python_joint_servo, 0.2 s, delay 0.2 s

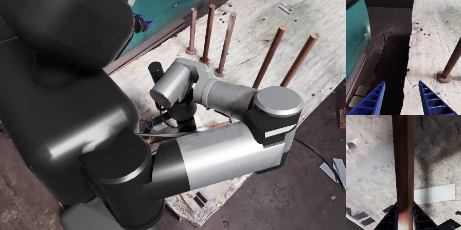R joints -92 -47 88 -128 -74 83 -133, 269 -108 74, 6 -11 -99, 53 85 -6, 21. L joints -47 95 -74 -136 -12 63 -25, 453 345 181, 92 13 -38, 14 -99 -1, 51. Camera -13 -351 824, 33 39 -86, 75 -66 -1
right.servo_j([-1.613, -0.828, 1.538, -2.242, -1.294, 1.454, -2.325])
right.gripper.move(0.021)
left.servo_j([-0.820, 1.662, -1.295, -2.378, -0.215, 1.107, -0.436])
left.gripper.move(0.051)

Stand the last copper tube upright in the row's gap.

right.servo_j([-1.526, -0.970, 1.451, -2.331, -0.958, 1.339, -1.848])
right.gripper.move(0.000)
left.gripper.move(0.052)
